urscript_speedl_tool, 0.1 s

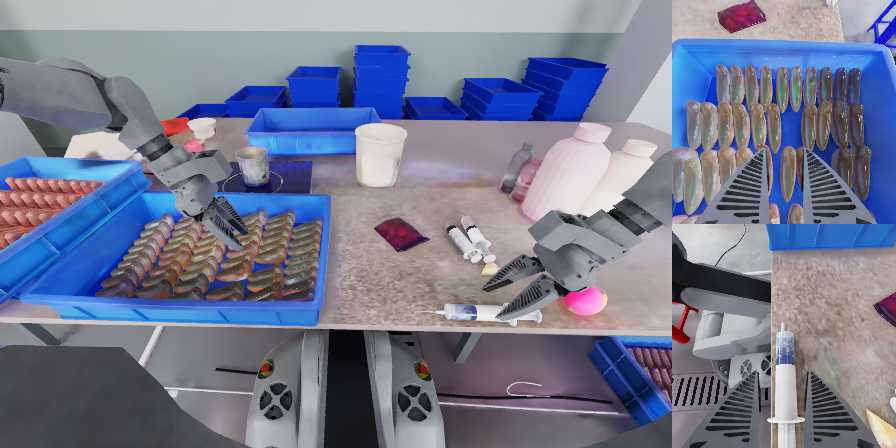R 334 468 344, -50 87 2, 6 1 100, 61. L -230 429 495, 43 91 1, 1 1 -100, 45. Base. Camera 532, 0 62 79, 100 0 0

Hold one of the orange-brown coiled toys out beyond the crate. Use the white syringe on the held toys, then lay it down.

speedl(in_tool([-0.001, -0.024, 0.030, 0.07, 0.04, 0.02]), a=5) # right
rq_move(127) # right
speedl(in_tool([-0.048, 0.057, 0.070, -0.11, 0.01, -0.13]), a=5) # left
rq_move(158) # left
set_base([0.000, 0.000, 0.00])
